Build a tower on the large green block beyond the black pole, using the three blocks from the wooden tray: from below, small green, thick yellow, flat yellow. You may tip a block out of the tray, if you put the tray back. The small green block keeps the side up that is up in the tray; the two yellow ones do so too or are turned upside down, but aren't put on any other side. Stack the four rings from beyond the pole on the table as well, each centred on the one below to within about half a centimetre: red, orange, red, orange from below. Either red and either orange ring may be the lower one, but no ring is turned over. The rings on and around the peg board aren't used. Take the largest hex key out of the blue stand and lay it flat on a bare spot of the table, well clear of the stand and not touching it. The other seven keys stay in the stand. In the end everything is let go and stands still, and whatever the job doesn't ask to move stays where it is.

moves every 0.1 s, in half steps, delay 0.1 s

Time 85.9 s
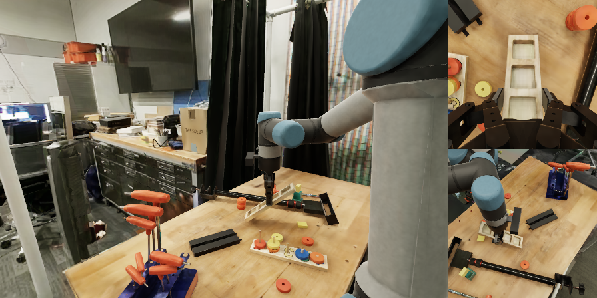C514 R538594429496600499520502598050

R437582512523500599490
R453574508519500582490
R465568505516500568490
R480554502509500551490
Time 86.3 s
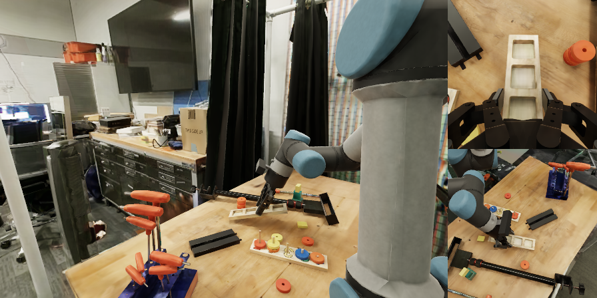C514 R530604431456589508519500598050

R490544499507500537490
R496532498504500522490
R498524498503500514490
R500520498501500506490
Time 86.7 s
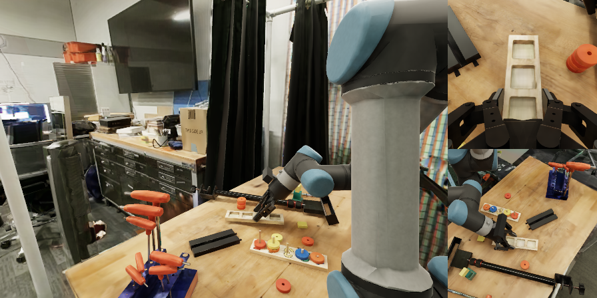C514 R528609431441580511519500598050

R500518498
R502514498
R502510498
R502506498
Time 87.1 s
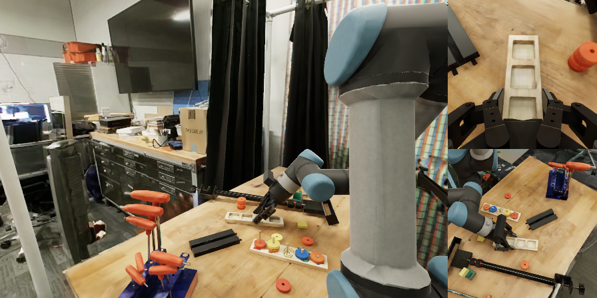C514 R528611431440579512518500598050

R502504498
R502504498
hold
hold
hold
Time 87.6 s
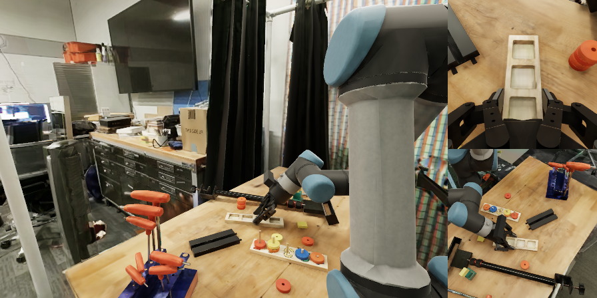C514 R528612431440579512519500598050

hold
R500500500500502500515
R500500500500500500515
R500490500500500500515
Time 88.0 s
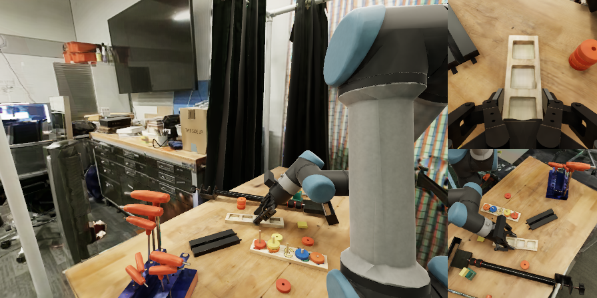C514 R528612431440579512519500598050

R500478500500500500515
R512456497498500496513
R524436496497502490500
R569440488493502467500
